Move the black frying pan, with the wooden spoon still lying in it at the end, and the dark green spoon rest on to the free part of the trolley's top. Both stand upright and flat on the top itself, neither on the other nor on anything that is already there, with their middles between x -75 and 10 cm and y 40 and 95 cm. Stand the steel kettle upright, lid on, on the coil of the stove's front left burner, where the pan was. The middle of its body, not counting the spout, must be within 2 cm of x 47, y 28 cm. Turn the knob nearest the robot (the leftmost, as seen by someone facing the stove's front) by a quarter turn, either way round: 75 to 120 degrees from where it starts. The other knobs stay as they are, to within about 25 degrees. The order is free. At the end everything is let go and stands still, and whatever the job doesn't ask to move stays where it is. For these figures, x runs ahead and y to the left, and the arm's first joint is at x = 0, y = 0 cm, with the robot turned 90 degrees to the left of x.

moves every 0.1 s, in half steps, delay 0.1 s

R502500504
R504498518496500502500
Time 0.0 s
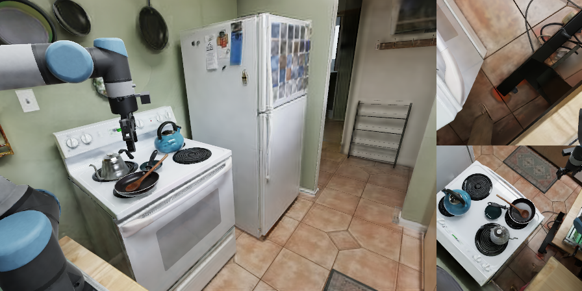C522 R430561407500600500528500404085

R507496542492498504500
R511498572486496506500
R512502604478496508500
R507514640472494505500
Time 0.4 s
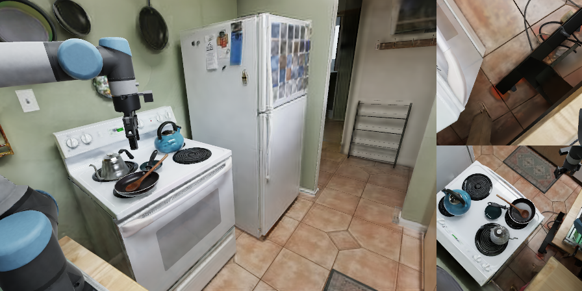C522 R431560412498600497528498404085

R497528674466492503500
R480550708462490501500
R455576733458488495500
R456568685468492495500
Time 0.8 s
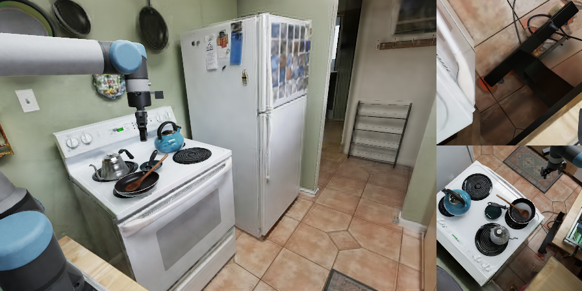C522 R432563431497599484531486406085

R432590697466490491500
R404612702466488487500
R417594658474490489500
R391616670472488483500
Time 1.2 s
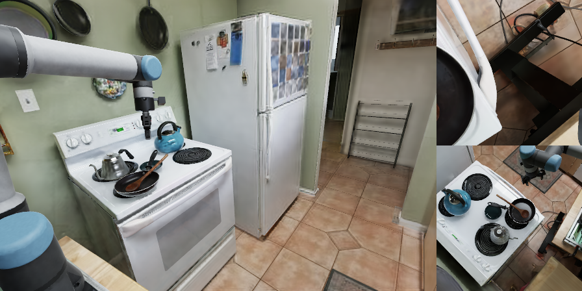C522 R426571453500596472534474410085

R367634667472486481500
R389612630478490484500
R367628629478488482500
R358634617480488480500
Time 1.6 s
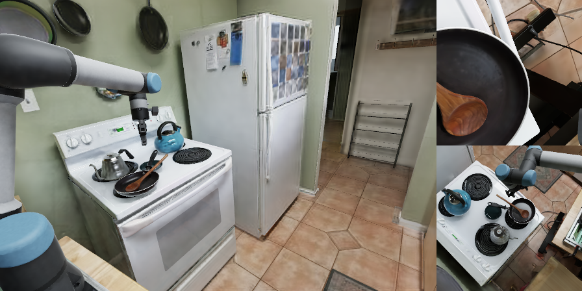C522 R411586475508592461537460416085

R352638609482488478500
R360630591484488480500
R389604566488490484500
R423572541492492490500
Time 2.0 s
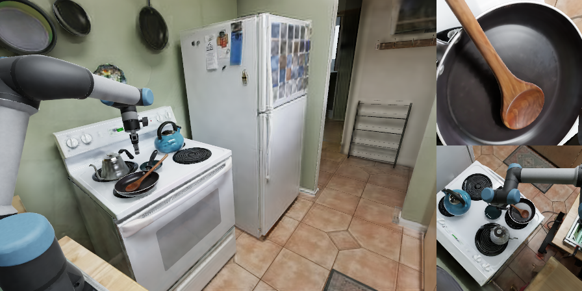C522 R395602489518587455537452421085

R454544521494496494500
R476524510496498496500
R488514502
R494508500
